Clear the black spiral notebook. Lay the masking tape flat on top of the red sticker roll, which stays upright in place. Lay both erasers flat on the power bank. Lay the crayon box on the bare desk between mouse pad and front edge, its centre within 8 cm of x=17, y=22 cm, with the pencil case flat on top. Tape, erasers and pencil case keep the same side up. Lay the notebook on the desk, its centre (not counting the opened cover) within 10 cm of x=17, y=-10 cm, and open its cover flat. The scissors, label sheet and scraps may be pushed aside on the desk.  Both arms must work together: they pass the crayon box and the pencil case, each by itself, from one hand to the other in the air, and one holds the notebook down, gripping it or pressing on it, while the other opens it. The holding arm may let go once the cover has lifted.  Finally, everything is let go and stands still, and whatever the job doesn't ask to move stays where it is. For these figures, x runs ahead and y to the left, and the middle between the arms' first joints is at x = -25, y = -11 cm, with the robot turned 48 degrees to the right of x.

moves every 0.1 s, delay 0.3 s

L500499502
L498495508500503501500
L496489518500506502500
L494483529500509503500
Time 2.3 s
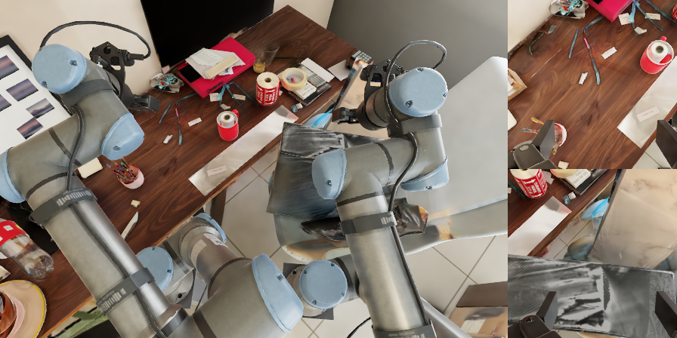C564 R569658363505588546600498493088 L425657372502588547600502492087

L494481540500511503500
L493479551501514503500
L494480562501517504500
L497482573501519505500
L502488584501521506500
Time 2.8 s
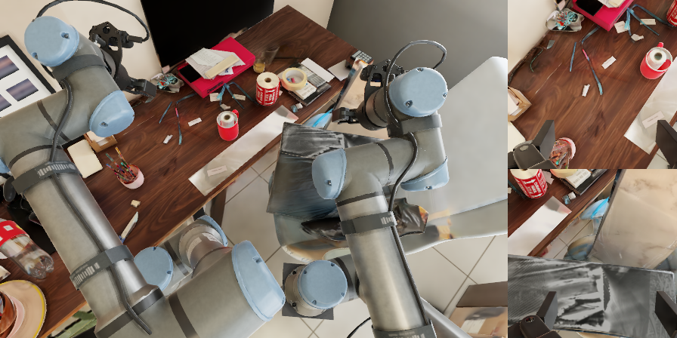C564 R569658363505588546600498493088 L424651383505588547598505480087

L508495594501523506500
L515504602502524506500
L525513608502525506500
L536525611503525506500
L548537612502526506500
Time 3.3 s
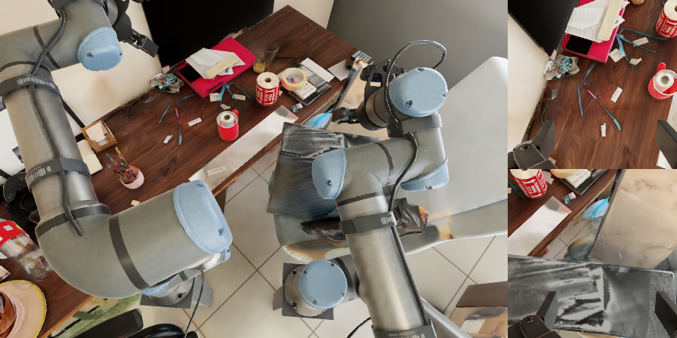C564 R569658363505588546600498493088 L425645419513588546586513451087

L560549610503526507500
L571559605503526507500
L581569596504526506500
L588578586503525505500
L594584573504525505500
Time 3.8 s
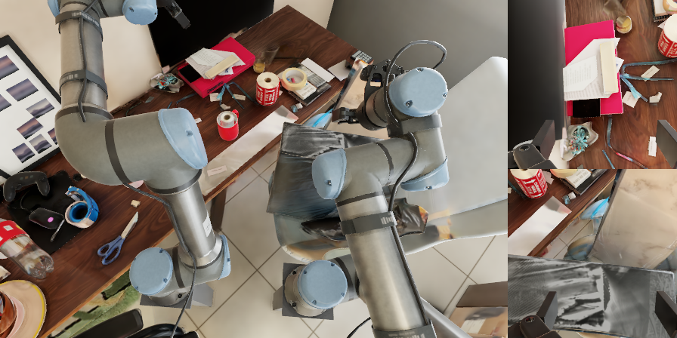C564 R569658363505588546600498493088 L447660469522588542558523422087

L597587560503523505500
L597587547504522505500
L594585535503520504500
L588582523504519504500
L579574514503516503500
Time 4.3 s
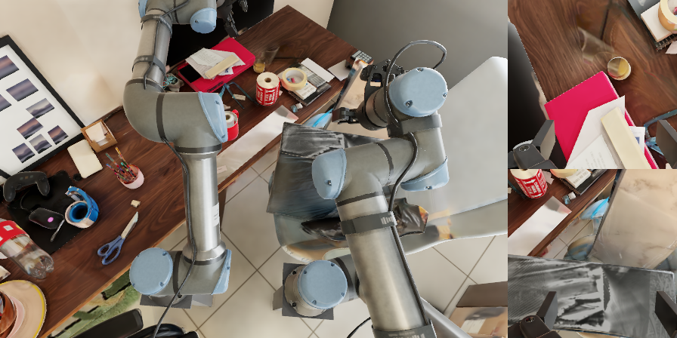C564 R569658363505588546600498493088 L484692501530588538525532408087

L568565506503514503500
L554553502502511502500
L540540499502508502500
L525525499501505501500
L511512499
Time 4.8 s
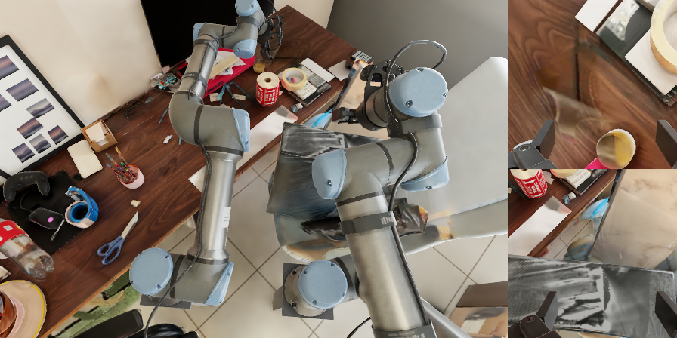C564 R569658363505588546600498493088 L523727510535587534497537407087

L503504500
L501502500
hold
hold
hold
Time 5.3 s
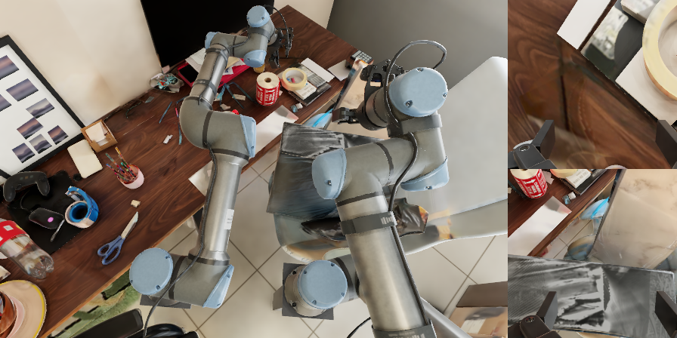C564 R569658363505588546600498493088 L534738510536587533489539408087

hold
hold
hold
hold
hold
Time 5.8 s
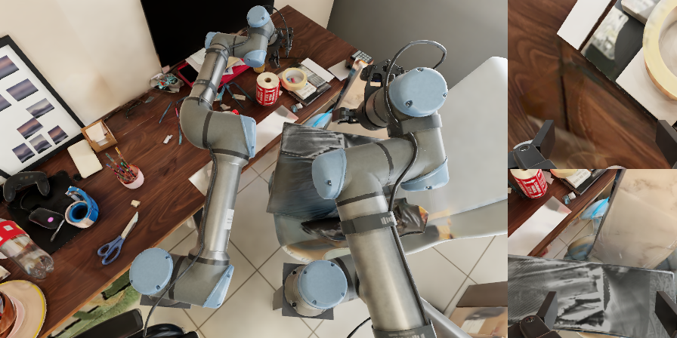C564 R569658363505588546600498493088 L534738510536588532489539408087

L502504503500500498460
L504508506501499497460
L503512505501499497460
L501513503501499499460
L499516500500500500460
L499515500500500500463
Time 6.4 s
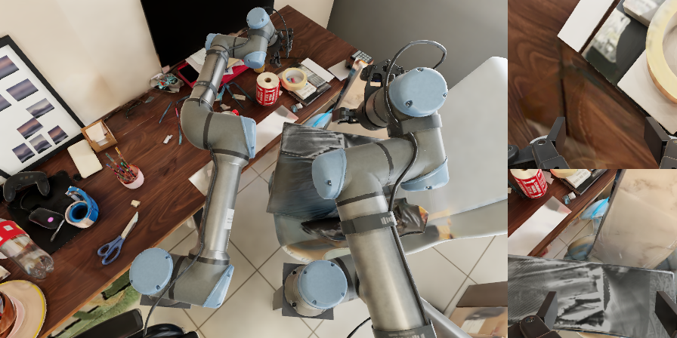C564 R569658363505588546600498493088 L535740511538586533490539409063

L499516500500500500473
L499516500500500500488
L499516500
L499516500
L499516500
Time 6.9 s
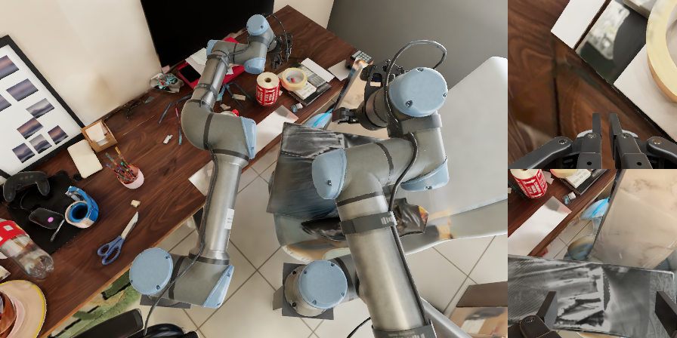C564 R569658363505588546600498493088 L535746511538586533491540409009

L499516500
L502514497
L504512495
L508507492
L509499492499500500500
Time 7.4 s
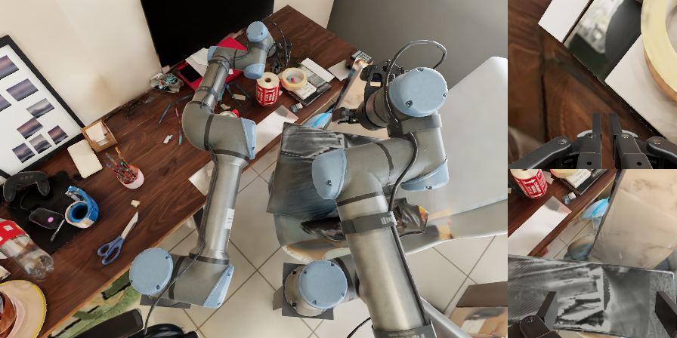C564 R569658363505588546600498493088 L535753511538586533490540409009

L511496491
L511497491497501499500
L511496491
L510496491497501499500
L510499490
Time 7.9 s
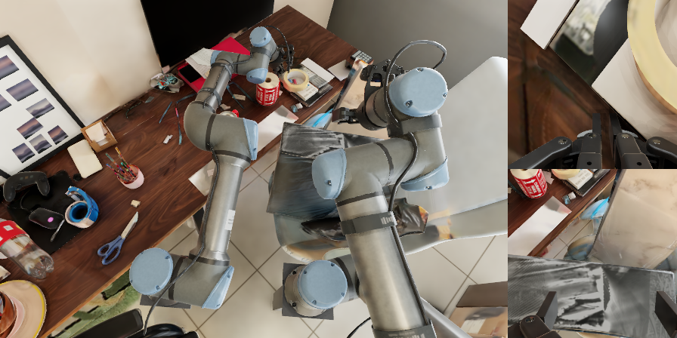C564 R569658363505588546600498493088 L538756508538587532490538408009

L511497491497500500500
L511497490
L511497491497501500500
L510499490
L511497491498501499500
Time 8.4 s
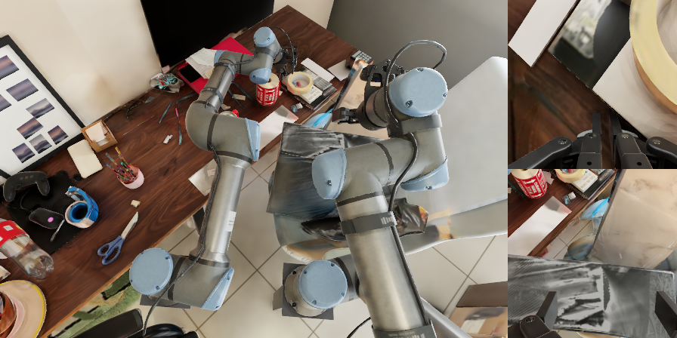C564 R569658363505588546600498493088 L543756503539588528490534407009

L510500489497500499500
L511497491
L511496491497500500500
L511496491
L507496494
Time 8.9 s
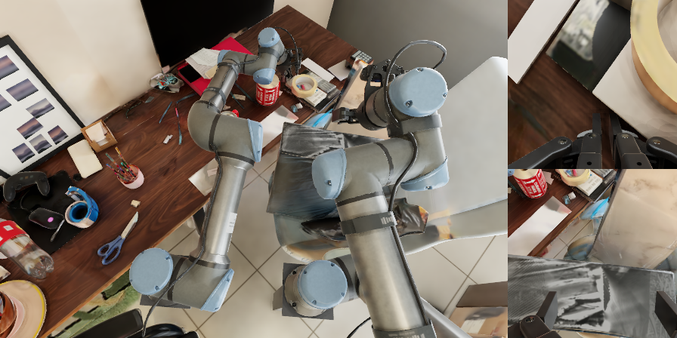C564 R569658363505588546600498493088 L548757498540589524489530405009

L503499497
L498493503
L495490505
L495486505
L497486502
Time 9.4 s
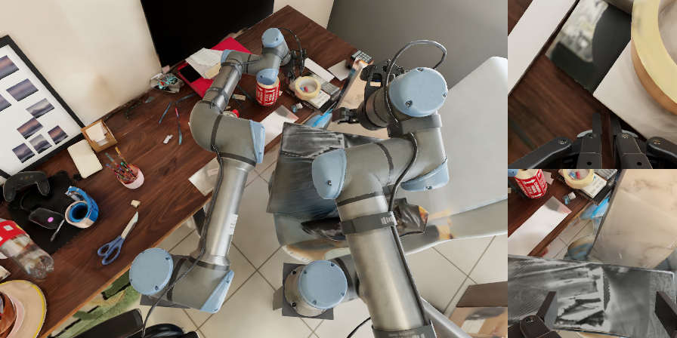C564 R569658363505588546600498493088 L551756495540589521489528405009

L499485500500501500505
L499481501500501500505
L499480501500500500518
L499480502500499500514
L499482501500499500527
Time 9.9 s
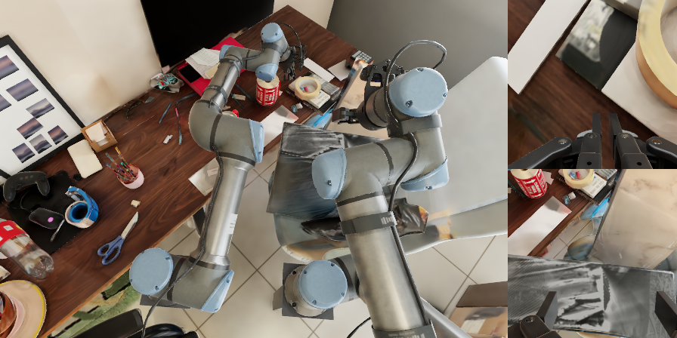C564 R569658363505588546600498493087 L550751496540589521488528405012

L500481501501500500515
L499488500501500500513
L499492501
L499497501
L499496501
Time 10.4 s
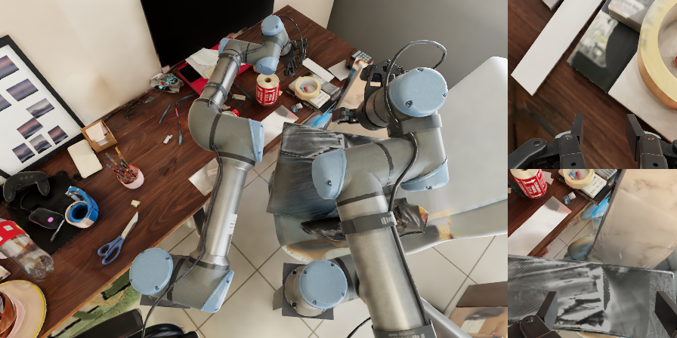C564 R569658363505588546600498493087 L550745497540589521488527405041

L499498500
L499498500
L500497501
L500497501
hold
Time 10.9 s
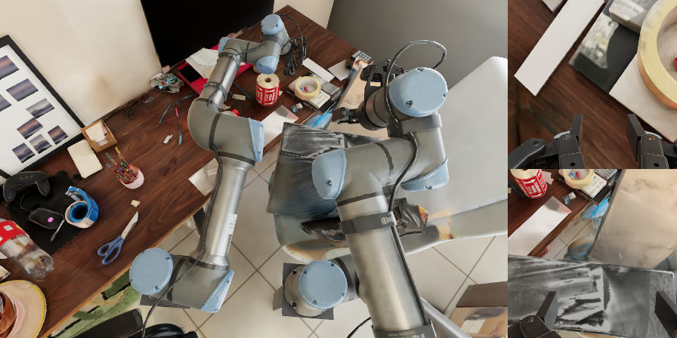C564 R569658363505588546600498493087 L550744496540589521488528405041

hold
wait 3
L502490498500499500500
L505469495500496500500
L507458494500494500500
L505470496500496500500
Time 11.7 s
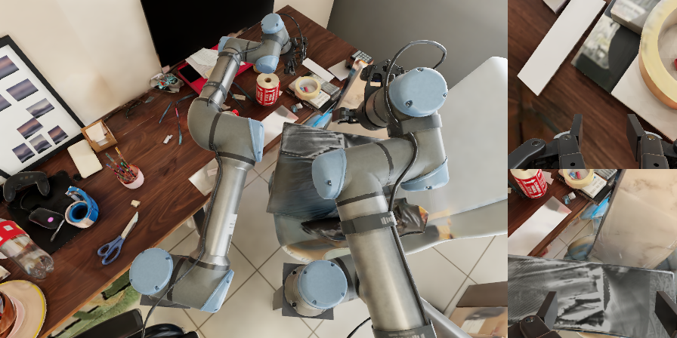C564 R569658363505588546600498493087 L550743497540589522488528405041

L502489499
L501497500
L501498500
hold
hold
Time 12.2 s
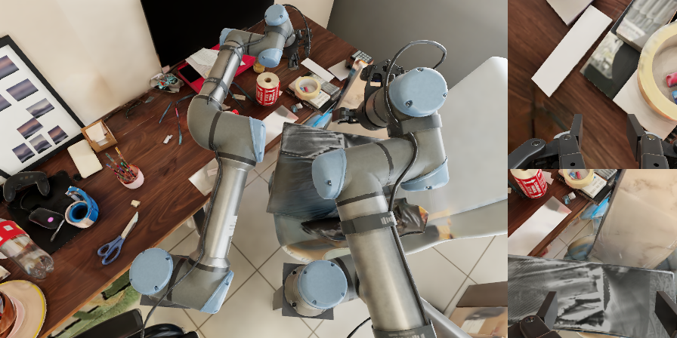C564 R569658363505588546600498493087 L551733495538589523493528404041

L501499499500499500500
L504499497499496500500
L507500493497492499500
L511500489496488499500
L514501484494485498500
L517500481494482498500
L518500478493479498500
L518501475493477498500
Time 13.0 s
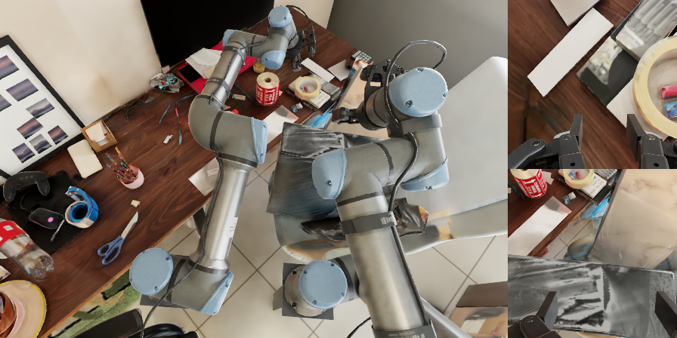C564 R569658363505588546600498493087 L554733492537590524504524403041

L518501473493475497500
L518501472494475496500
L518500472494475497500
L516500472495476497500
L515500472495477497500
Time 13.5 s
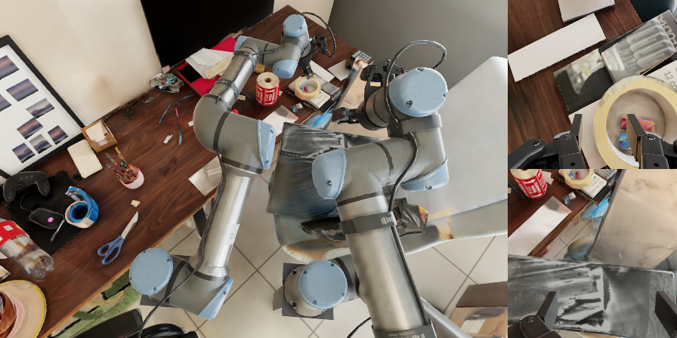C564 R569658363505588546600498493087 L562734481531591526538513408041

L512501473496479496500
L510500476497481497500
L508500480498484497500
L506499485498488498500
L504500491499493498500
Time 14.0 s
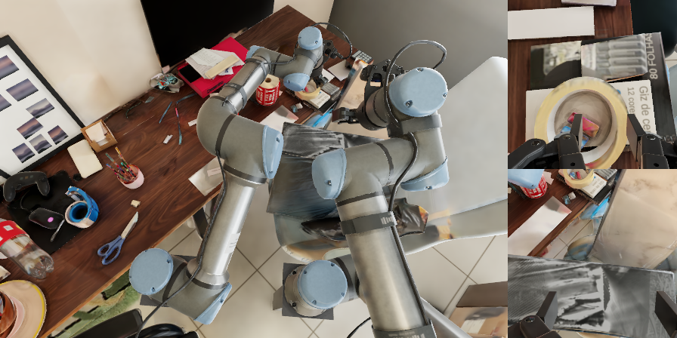C564 R569658363505588546600498493087 L568734469526592528567504426041

L501500497
hold
hold
hold
hold
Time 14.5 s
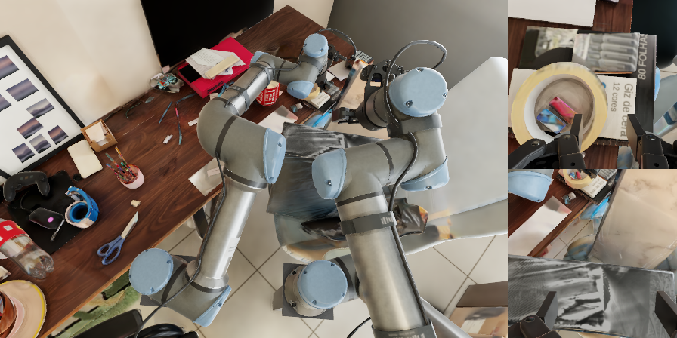C564 R569658363505588546600498493087 L570734463525592530578500438041

L501503502
L501508503
L502512504
L503515504
L503514504
L503514504
L503514503
L504515504
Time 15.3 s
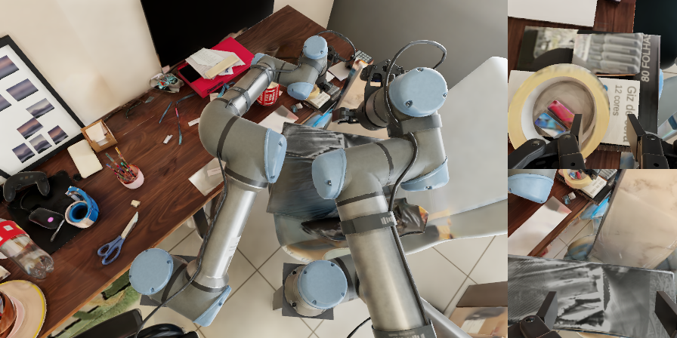C564 R569658363505588546600498493087 L571737464525592531578500438041

L504515504
L504514504
L503510502
L502509502
L502510502
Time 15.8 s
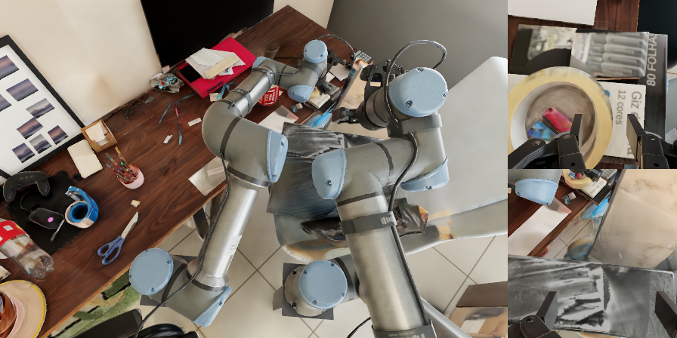C564 R569658363505588546600498493087 L572743466525592531578500438041

L502511502
L502507501
L501504500
L501502500500500501460
L500503500499500501460
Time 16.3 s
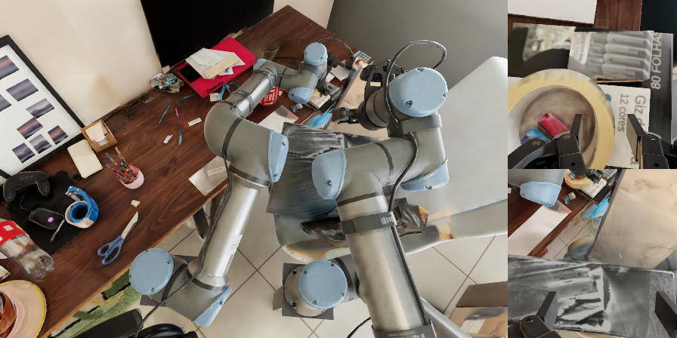C564 R569658363505588546600498493087 L573746467525592531578500438041

L501503500499500500460
L501504499499500500475
L500503499500500500482
L499503499500500500482
L500503499500500500482
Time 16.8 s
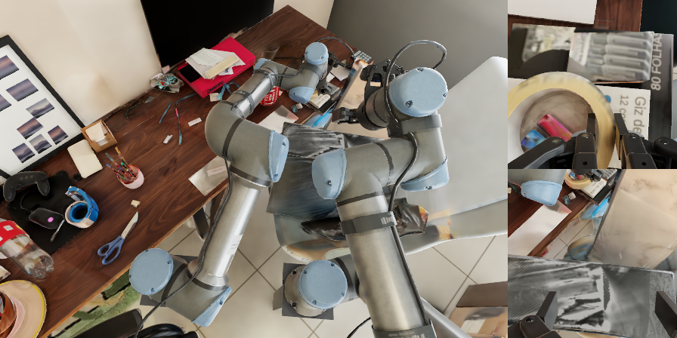C564 R569658363505588546600498493087 L573746467524592531579500438018

L500503499
L499498499
L499493499
L499489499
L500485500
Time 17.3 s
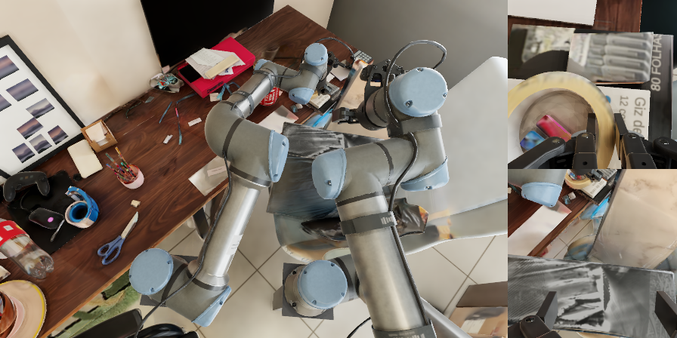C564 R569658363505588546600498493087 L573746467525592531579500438018

L501482501
L501481501
L501486501
L500491501
L500495501
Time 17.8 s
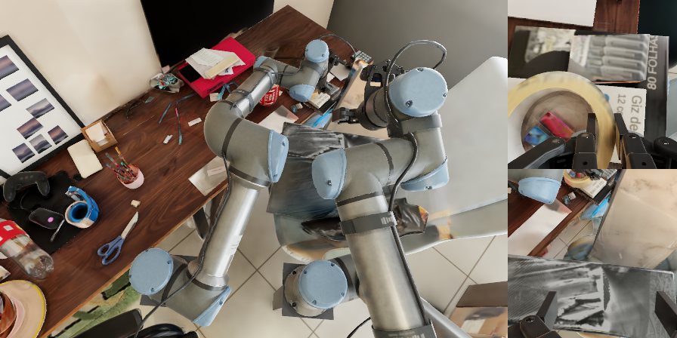C564 R569658363505588546600498493087 L573743467524592530579500438018

L500495501
L500495501
L500495501
L500496501
L500498501
hold
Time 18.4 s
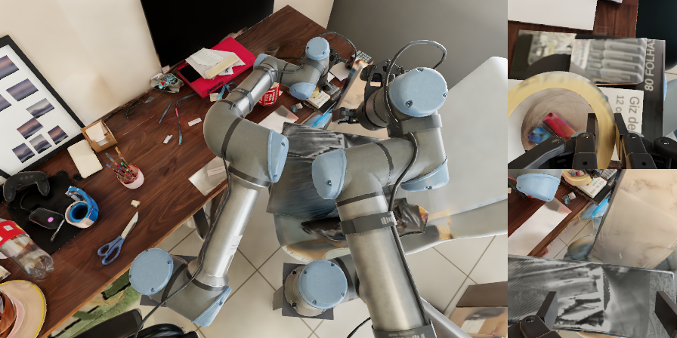C564 R569658363505588546600498493087 L573741467524592530579500438018

hold
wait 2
L492487497
L475460490502500499490
L459438482503500498490
L462443481503500498490
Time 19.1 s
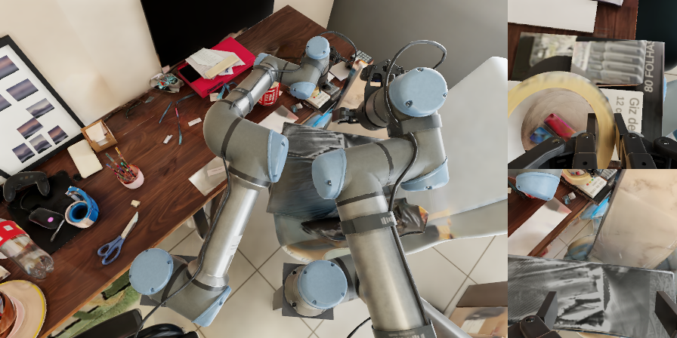C564 R569658363505588546600498493087 L573739467524592531579500438018

L480470489
L495493496
hold
L501502500
L501502500
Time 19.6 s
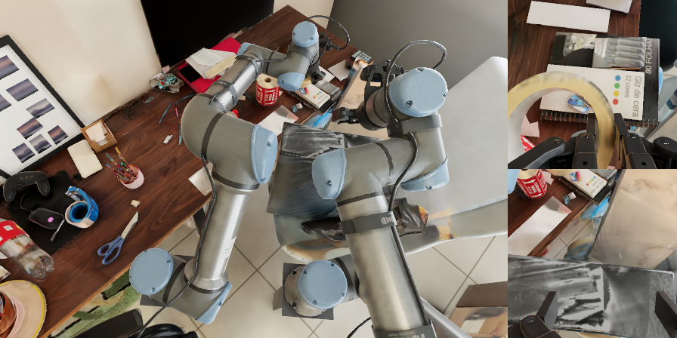C564 R569658363505588546600498493087 L560720462526591534579500438018

L501502500
L500503499
L500502499
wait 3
L467500504499500501490
L405501507497500502490
L380500505497500502490
L421497501
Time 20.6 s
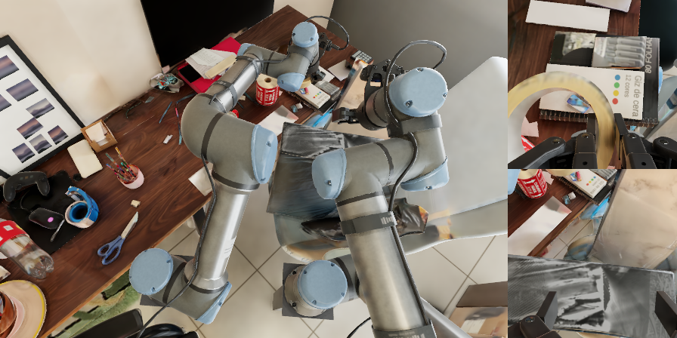C564 R569658363505588546600498493087 L559721462526591533579500438018

L478497499
L500498500
hold
hold
hold
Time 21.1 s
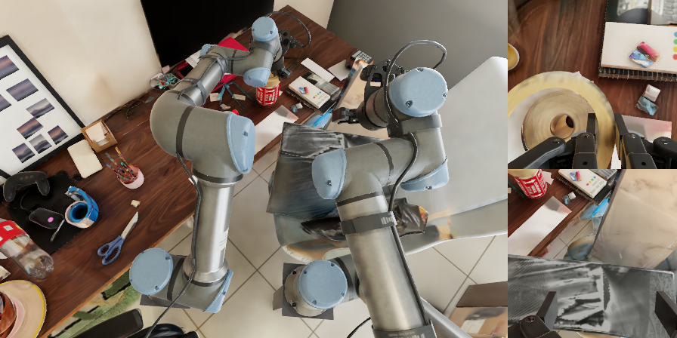C564 R569658363505588546600498493087 L529721464524592531578500438018

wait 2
L500504502
L499508504
L499512504
L499513504
L500512502
L500512501
L500508500
L500506500
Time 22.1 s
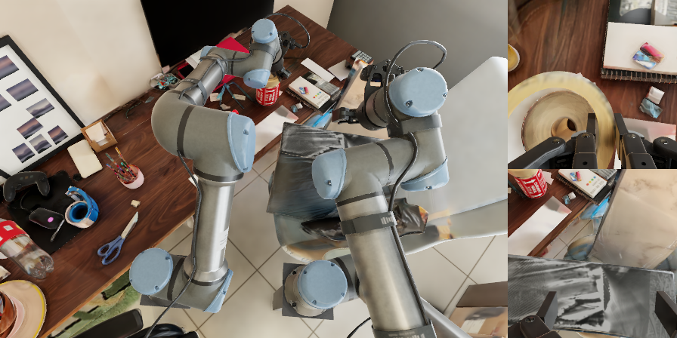C564 R569658363505588546600498493087 L528724466524592531579500438018

L500504500499500500524
L500504500499500500524
L500504499499500500524
L500502500500500500516
L500495500
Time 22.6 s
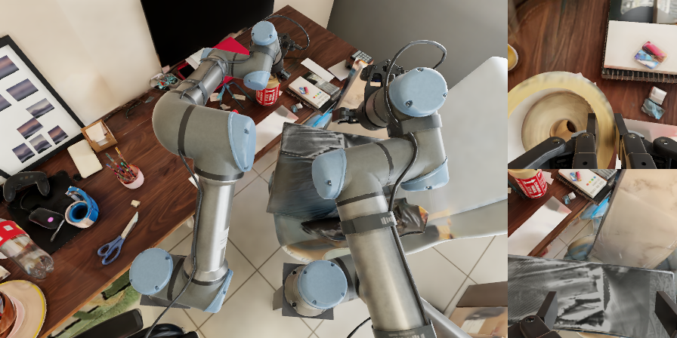C564 R569658363505588546600498493087 L529726466524592531579500438022

L500490500
L500485500
L500482501
L500482500
L500482500
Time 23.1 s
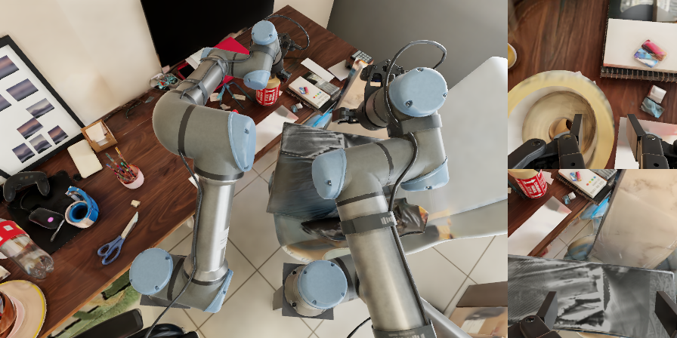C564 R569658363505588546600498493087 L528725466524592530579500438041

L500482500
L500482501
L500488500
L500493500
L500497500
